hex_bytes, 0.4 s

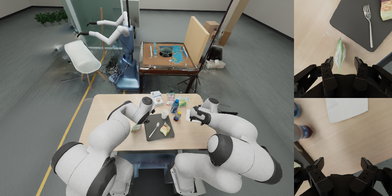R 477 921 470, 0 100 0, 91 0 -41, 85. L -20 872 464, -11 99 12, 66 16 -73, 50. Camera 1106, 2 78 63, 100 -3 0

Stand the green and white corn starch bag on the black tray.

8008008008008008000007387E17FE82B803862696
